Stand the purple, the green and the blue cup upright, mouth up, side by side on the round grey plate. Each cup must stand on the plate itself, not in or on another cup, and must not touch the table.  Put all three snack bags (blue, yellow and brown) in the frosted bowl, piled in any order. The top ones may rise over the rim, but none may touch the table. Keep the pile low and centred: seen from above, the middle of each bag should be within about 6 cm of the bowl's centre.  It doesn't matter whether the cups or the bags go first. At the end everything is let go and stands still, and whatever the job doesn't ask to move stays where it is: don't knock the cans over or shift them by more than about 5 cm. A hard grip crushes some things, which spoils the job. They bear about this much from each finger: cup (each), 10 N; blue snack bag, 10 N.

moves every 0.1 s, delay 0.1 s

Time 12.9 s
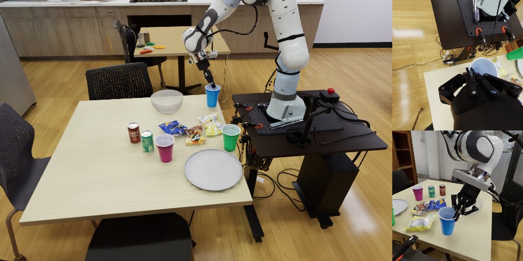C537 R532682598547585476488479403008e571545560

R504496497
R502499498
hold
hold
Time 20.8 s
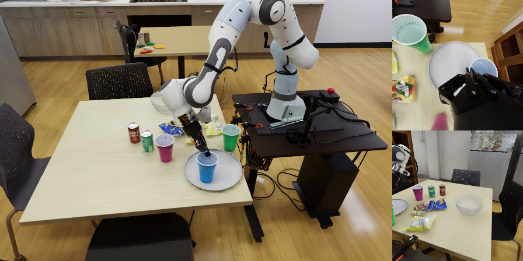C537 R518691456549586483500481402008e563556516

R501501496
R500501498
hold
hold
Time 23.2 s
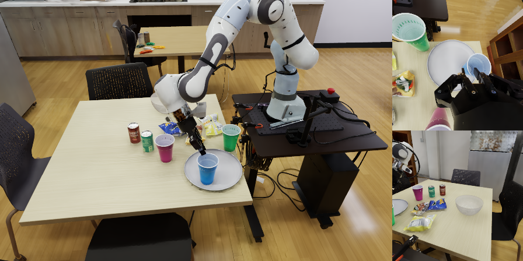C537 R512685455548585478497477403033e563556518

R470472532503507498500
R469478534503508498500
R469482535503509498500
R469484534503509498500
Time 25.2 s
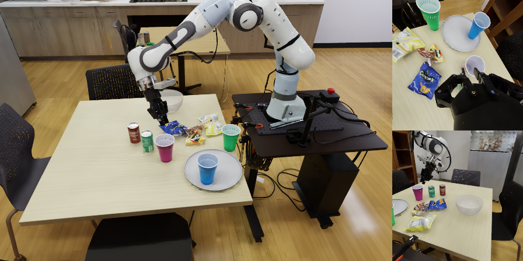C537 R469677493536586463463477410033e550565534

R503506496502502497500
R503506495502502498500
R503507494502502498500
R502506495
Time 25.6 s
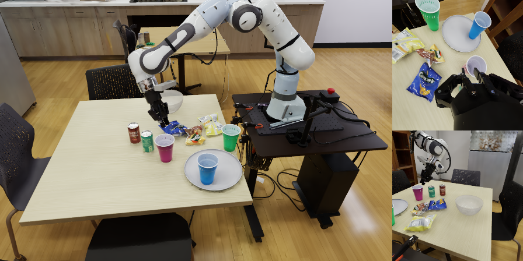C537 R470679493537585463462477410033e550566533

R501504495
R500502496
R499501497
R499500497
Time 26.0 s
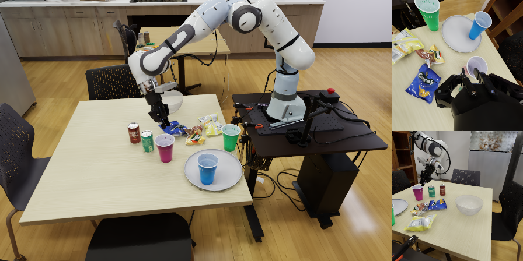C537 R470680492538585463462478410033e550567533

R499500497
R499500498
hold
hold
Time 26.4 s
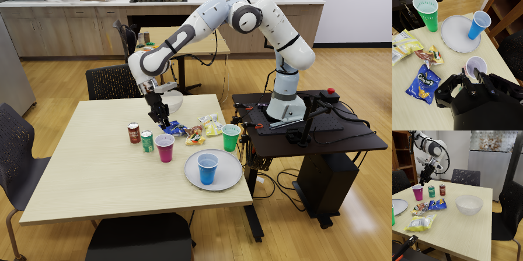C537 R470680491538585463461479411033e550567532

hold
hold
hold
hold
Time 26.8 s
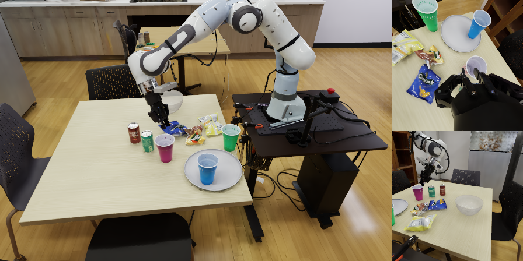C537 R470680491538585464460480411033e550567532

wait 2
R505509496
R508518493
R508518493
R510520493
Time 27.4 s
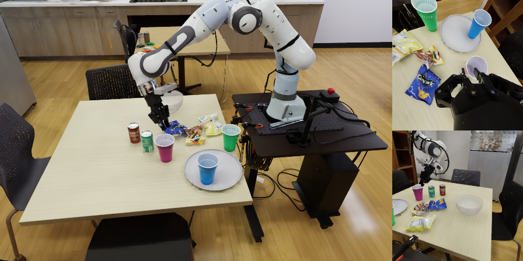C537 R470682490538585464460480411033e549567532

R510519494
R511517495
R509511496
R509509496
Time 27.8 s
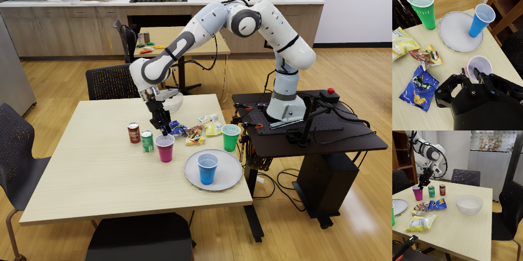C537 R472689488538585464460481411033e548570530

R509507496
R509508496
R510508496
R510509496
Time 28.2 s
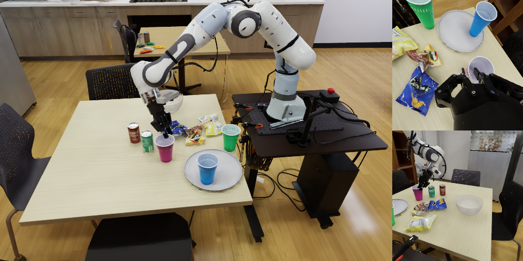C537 R473691487538585464459481411033e548570529

R510509496
R508506497
R507504498
R506501499
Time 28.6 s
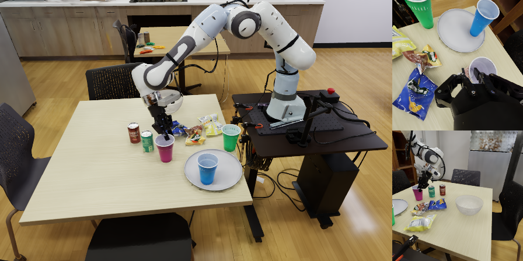C537 R474693486538585465459481411032e548571529

R506500499498499501475
R506500499498499501475
R506500500498498501478
R506499500499499501488
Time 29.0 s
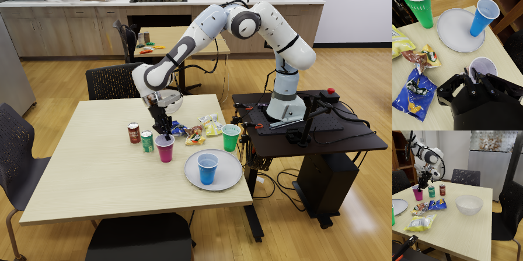C537 R474694486538585464460480411009e548571529

R505498501
R504497501
R503497501
R502497501
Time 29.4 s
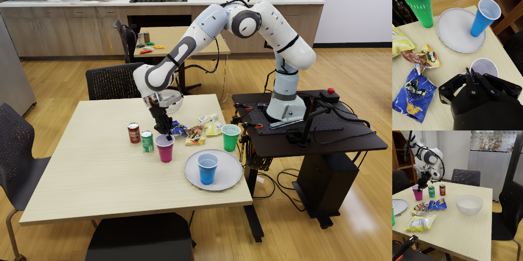C537 R475694486538585464460480410007e548570529

R501497501
R500497501
R499498501
hold
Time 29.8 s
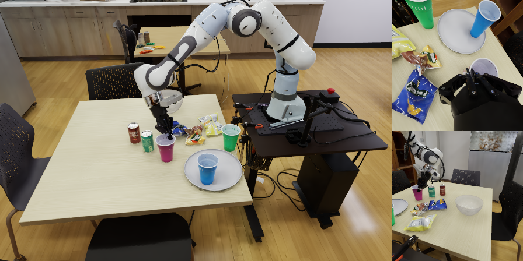C537 R476693486538585464460479411007e549569530

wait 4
R499491500
R499481500
R500466500
R501454500
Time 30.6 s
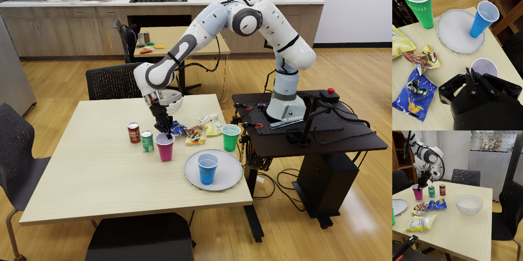C537 R474690486536586463461478411007e550567530

R505462501
R507474503
R508489505502500497500
R508498505502500497500
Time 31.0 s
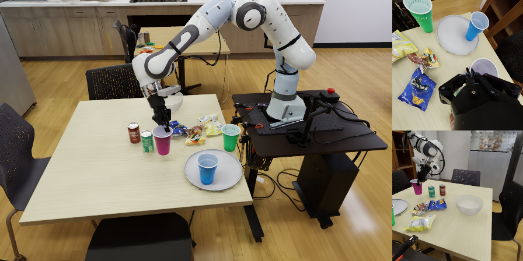C537 R474680485535586462461477411007e552563531

R507501505502500497500
R505500504502499497500
R502499503
R499498501
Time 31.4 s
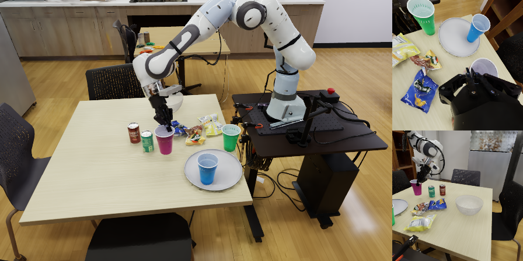C537 R476681486537585463460479411007e552563531

R497498500
R496498500
R496498499
R497499499
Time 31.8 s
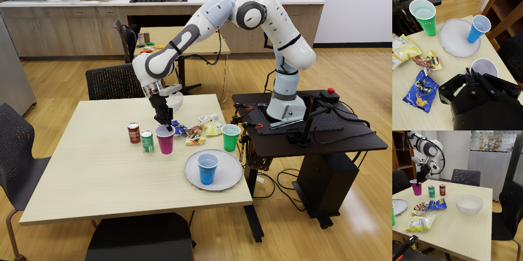C537 R476681487538585464461480410007e552563531

R498501499
R499502500
R499503500
R499503500
R500503499
R500502499
R499502499
R499502499
hold
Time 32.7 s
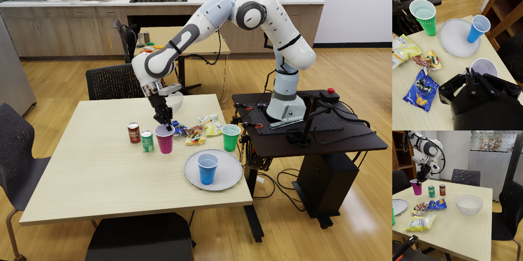C537 R476680487538585464461480410007e552563531

hold
hold
hold
hold
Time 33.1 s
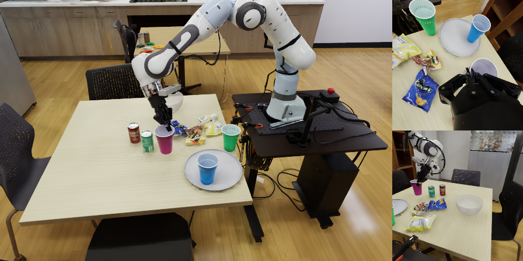C537 R475681486538585464461480410007e552563531

hold
R513498499
R525496498500499500500
R538494497500498500500
R548491497500497501500
R553489497499497502500
R555488498499497503500
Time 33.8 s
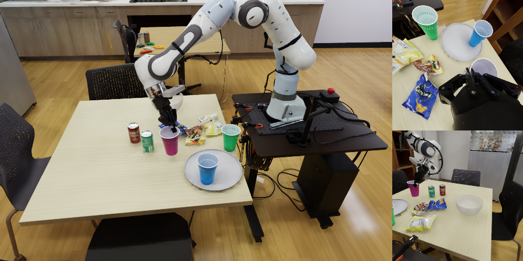C537 R484681484542584466463481409007e556559530

R556489499499497504500
R556490499499497504500
R557492499499497504500
R557493499498498504500
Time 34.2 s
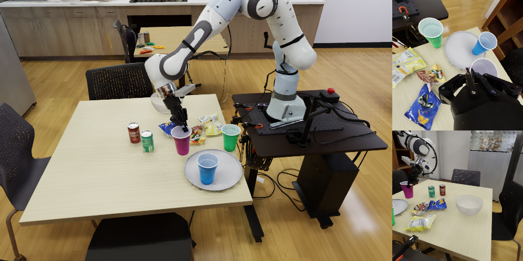C537 R498679483543584468466482408007e563552530

R556496498498498504500
R556498498498498504500
R551506498498498504500
R544511498498499504500
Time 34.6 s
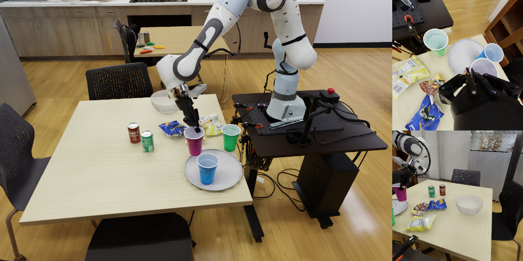C537 R512680482545584470470482406007e569547530

R533511499497500504500
R522514500497501504500
R513514501497501504500
R508514500498501504500
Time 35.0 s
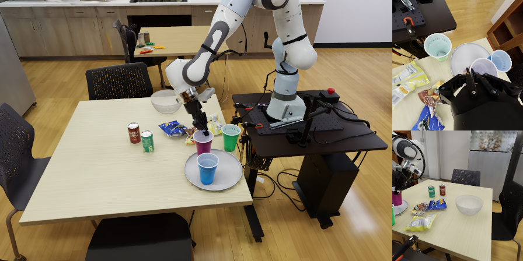C537 R518684482545585471472482406007e571545530

R506513499498501503500
R504514498498501503500
R504511498497502503500
R503511497497502503500
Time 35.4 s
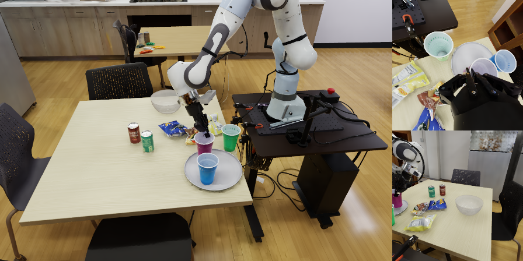C537 R519687483544585471472482406007e570546529

R503511497497502503500
R503511498498501503500
R503511498498501503500
R503509498498501503500
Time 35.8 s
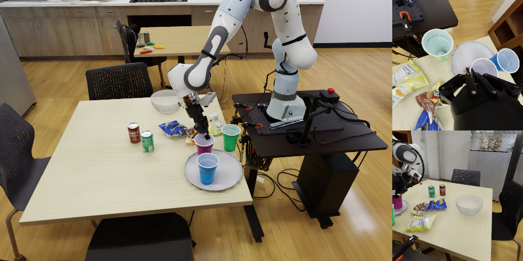C537 R519690483544585470472482406007e569547529

R502506498498501503500
R502504498498502502500
R502502497497502502500
R502502497497502503500
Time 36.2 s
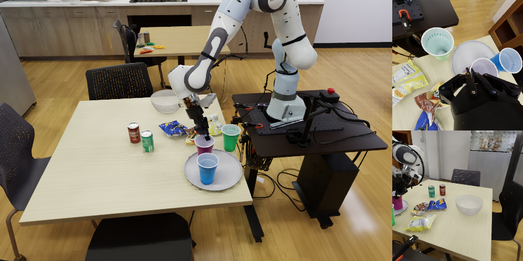C537 R519691483544585471472482406007e568547529

R502502497497502503500
R502502499
R503501501
R502499502
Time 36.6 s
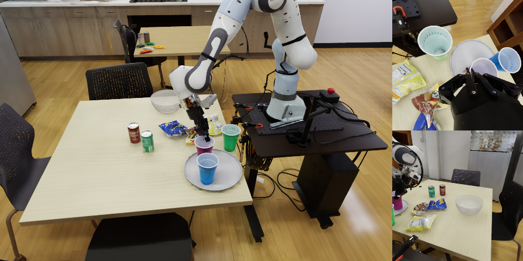C537 R520692482542585468471479406007e568547529

R501497502
R501496501
R501496500
R501496500
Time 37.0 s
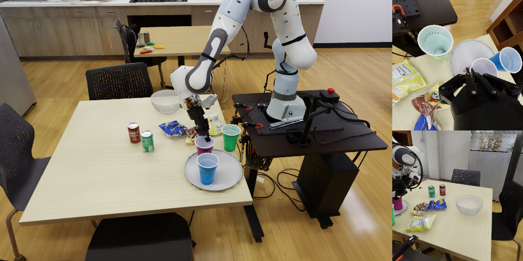C537 R520692482541585468471479407007e568547529

R501497500
hold
hold
hold
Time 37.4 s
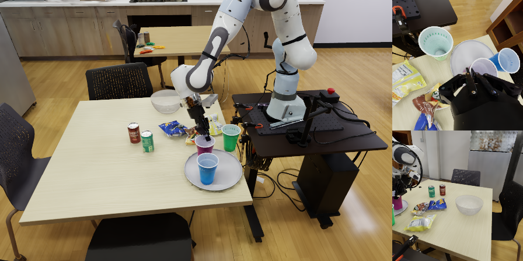C537 R520691482541585468471478407007e569547529

hold
hold
R499501500501500499526
R499501500501500499526
R499501500501500499523
